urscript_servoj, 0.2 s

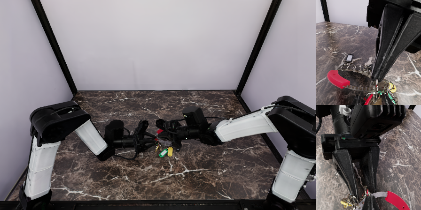R joints 50 102 49 21 -23 -28, 272 -13 94, 25 84 -49, 96 -16 22, 2. L joints -42 122 41 69 37 2, 273 14 61, 17 -97 -17, -98 -18 10, 24. Camera -171 2 656, 76 0 -65, -1 -100 0
servoj([0.8697, 1.7821, 0.8610, 0.3671, -0.4008, -0.4961]) # right
rq_move(248) # right
servoj([-0.7351, 2.1253, 0.7135, 1.2005, 0.6523, 0.0362]) # left
rq_move(188) # left

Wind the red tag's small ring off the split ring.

rq_move(255) # right
servoj([-0.7350, 2.1237, 0.7123, 1.2118, 0.6540, 0.0321]) # left
